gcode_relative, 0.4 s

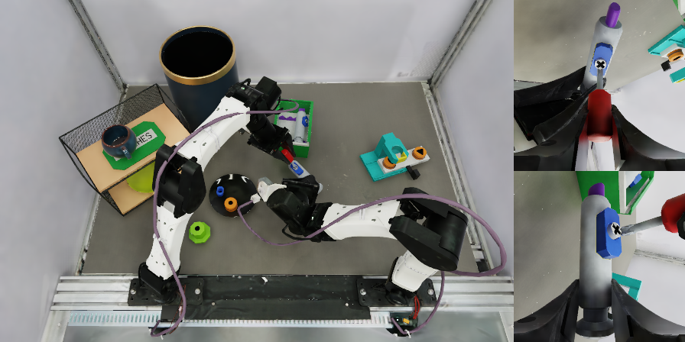R 286 -83 97, 90 -1 -44, 43 -21 88, 32. L 331 -26 163, -7 -42 -90, 75 -62 23, 22. Camera -157 31 965, 48 3 -87, 1 -100 -3

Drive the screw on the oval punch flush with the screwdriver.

T1 G91 G1 X0.0 Y0.0 Z0.0 A0.0 B0.0 C0.0 S0.0
T2 G91 G1 X1.9 Y-3.1 Z-7.1 A0.0 B0.0 C0.0 S0.0
